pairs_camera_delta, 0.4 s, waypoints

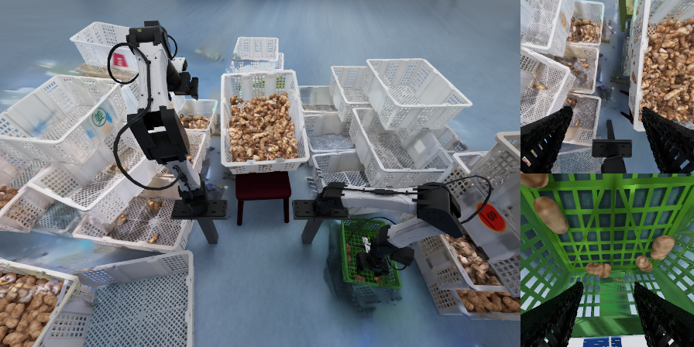R 455 423 908, -2 82 57, 98 12 -14, 69. L -272 -270 750, 1 19 98, 100 -2 -1, 94. Camera 1039, 1 -62 -78

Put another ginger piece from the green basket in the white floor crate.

R: position x=-12 y=+16 z=+6 rotation rx=-1.3 ry=-1.0 rz=+1.9 | L: position x=+0 y=+0 z=+0
